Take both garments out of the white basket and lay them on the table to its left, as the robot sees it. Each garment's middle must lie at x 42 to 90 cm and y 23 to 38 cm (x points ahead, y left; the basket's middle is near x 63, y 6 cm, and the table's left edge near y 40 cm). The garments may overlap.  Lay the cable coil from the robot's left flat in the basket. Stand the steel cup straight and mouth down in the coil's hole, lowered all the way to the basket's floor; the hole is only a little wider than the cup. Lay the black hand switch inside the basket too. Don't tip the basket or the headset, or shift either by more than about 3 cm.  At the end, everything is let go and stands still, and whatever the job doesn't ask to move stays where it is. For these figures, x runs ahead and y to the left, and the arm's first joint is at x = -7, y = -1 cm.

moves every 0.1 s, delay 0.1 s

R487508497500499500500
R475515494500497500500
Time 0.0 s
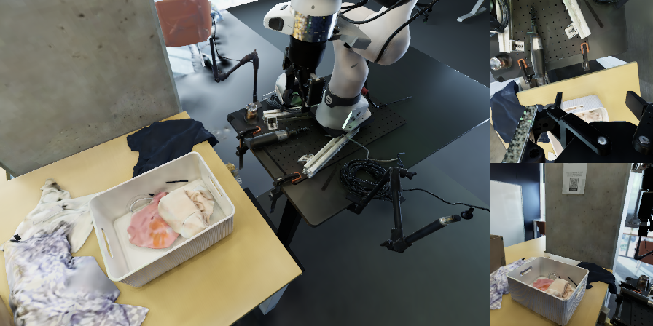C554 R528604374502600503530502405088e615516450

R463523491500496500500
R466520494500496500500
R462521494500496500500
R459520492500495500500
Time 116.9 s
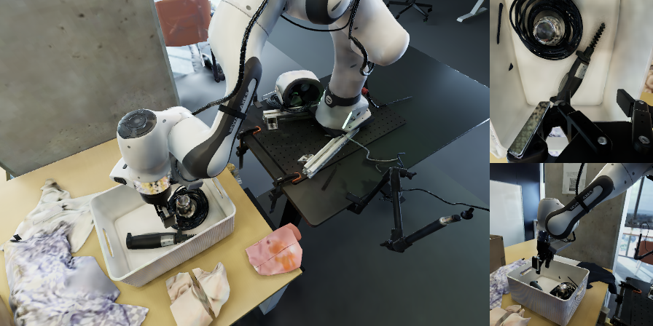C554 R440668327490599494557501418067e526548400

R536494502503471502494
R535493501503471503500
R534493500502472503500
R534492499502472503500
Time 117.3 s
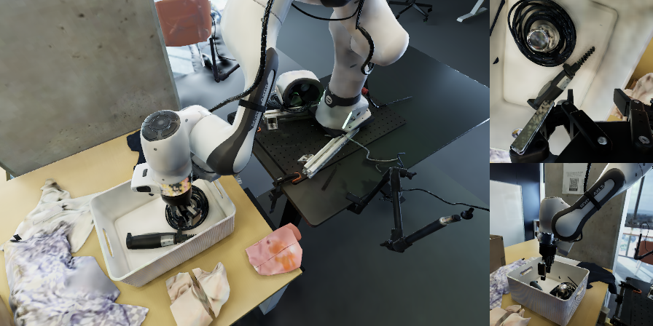C554 R454668326492600495578503437061e530542402

R533492498502472502500
R532492498502472502500
R531492497502472503494
R530492497501472503494
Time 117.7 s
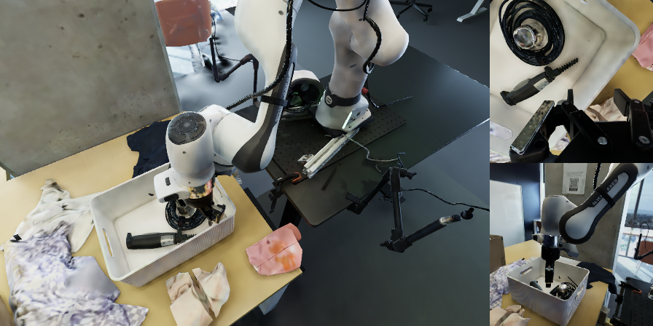C554 R467667324495600496592503461060e534537403

R530492496501472503493
R530491496501472503500
R529491495501472503500
R528490495501472503500
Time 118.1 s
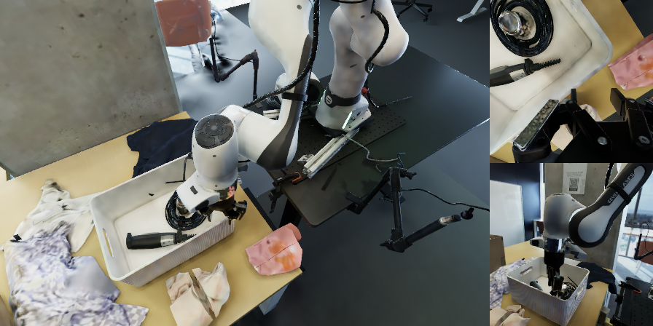C554 R481667323496600497599504488052e537533404

R527492494501472503500
R526493494501472503500
R526496495500472503495
R525498495500472502495
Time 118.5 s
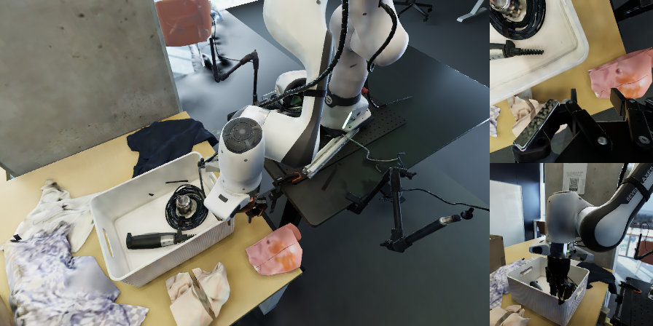C554 R494666322497600499599503516052e541530405

R526503496499475502494
R527506496499478503500
R524507496498482503500
R524512497498485503500
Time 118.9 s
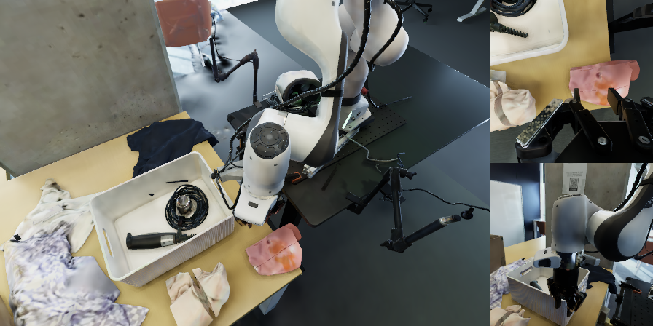C554 R506669323498600500592502540045e543528405

R524515497497486503500
R523517497497487503500
R516513495497490503500
R511512494497492503495
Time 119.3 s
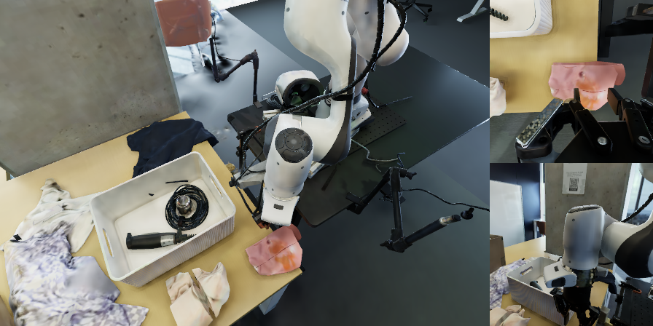C554 R518675325498600500585502552045e544528404

R505511492497493503495
R503510491497494503500
R501510489497496503500
R499509488497497502500
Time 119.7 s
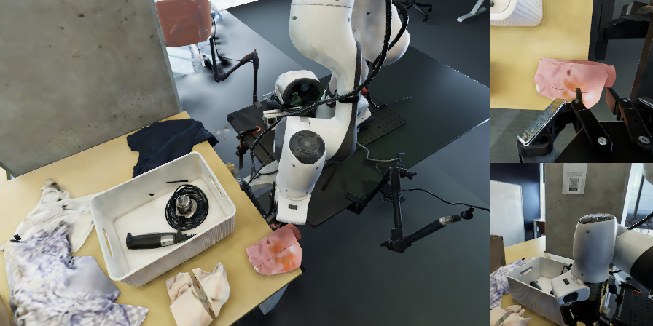C554 R524679327498600500581502559040e545528403

R497508487497498502500e492509494
R496507486497499502500
R495507485496499502500
R496507484496499502500
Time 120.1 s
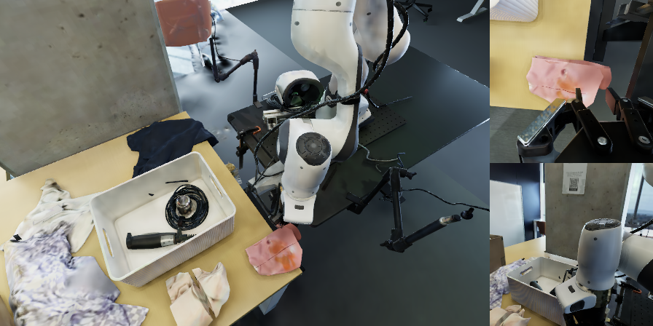C554 R527681329498600500578502562040e545529402

R496507484496499501500
R494505484496500501500
R492503484497501502500
R490501484497501502500
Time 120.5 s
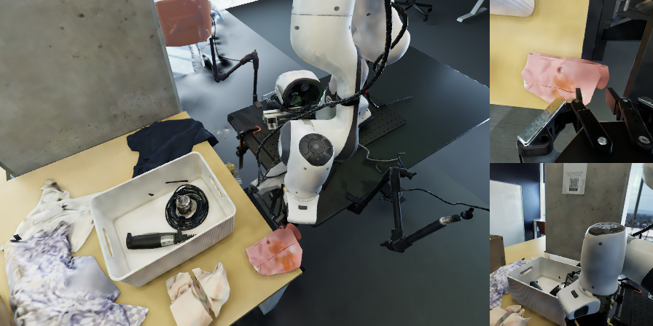C554 R529683329498600499577502564040e545529401

R489501483497502502500
R488500483497502502500
R488500484497502502500
R488501485497502502500
